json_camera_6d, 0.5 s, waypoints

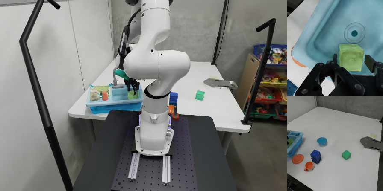R -84 -26 1291, -1 87 49, -69 -36 63, 65. Camera 725, 0 -87 -50
{"arm": {"position": [-0.084, -0.026, 1.291], "rotation": [-0.724, 0.332, -0.604, -0.690, -0.356, 0.631], "gripper": 0.065}}

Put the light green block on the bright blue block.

{"arm": {"position": [-0.085, 0.002, 1.316], "rotation": [-0.735, 0.338, -0.587, -0.678, -0.356, 0.644], "gripper": 0.064}}
